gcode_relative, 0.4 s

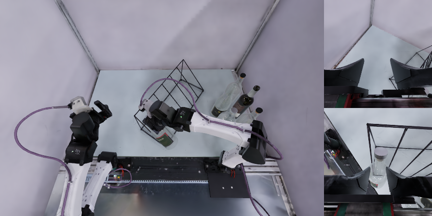R 178 70 185, 35 59 -72, 86 -51 0, 52. L 217 343 264, 92 30 -25, 36 -90 25, 86. Camera -121 11 856, 51 3 -86, 1 -100 -2

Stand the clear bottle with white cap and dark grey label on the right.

T1 G91 G1 X7.7 Y11.5 Z-13.1 A0.1 B-0.3 C0.1 S49.5
